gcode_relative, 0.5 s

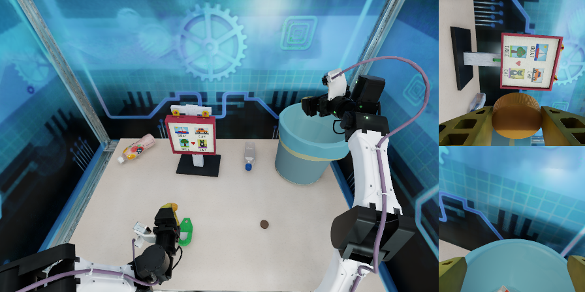R 571 -373 414, 94 22 -26, 27 -94 21, 82. L 275 110 178, 100 5 -1, 0 7 100, 38. Camera -42 -63 807, 69 3 -72, 2 -100 -1

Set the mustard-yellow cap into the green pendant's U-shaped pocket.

T1 G91 G1 X-53.2 Y27.5 Z13.8 A7.1 B4.1 C3.8 S82.3
T2 G91 G1 X-11.1 Y-8.5 Z33.6 A6.6 B-3.7 C-11.1 S0.0
